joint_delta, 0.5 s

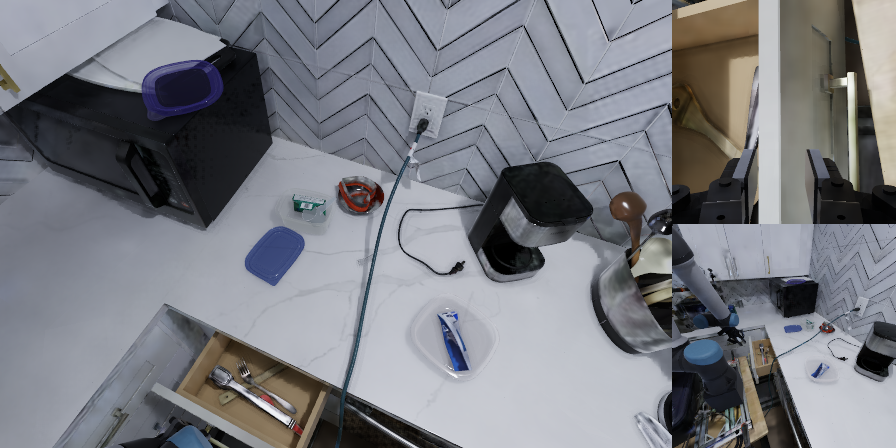R joints -111 -82 146 -146 -123 -194, 107 279 24, 46 -31 -83, -88 1 -48, 26. Camera 157 12 827, 53 24 -81, 41 -91 0

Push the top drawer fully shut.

R503565511428501504499
